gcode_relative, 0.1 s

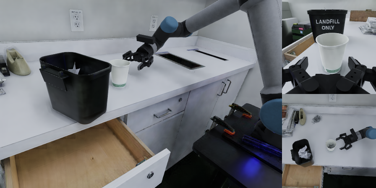R 567 309 81, -30 91 -27, 95 31 -1, 85. Camera 30 754 329, 62 -61 -49, -66 -75 11

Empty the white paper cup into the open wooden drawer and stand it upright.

G91 G1 X1.6 Y-0.9 Z-7.7 A1.2 B0.3 C-0.9 S85.0
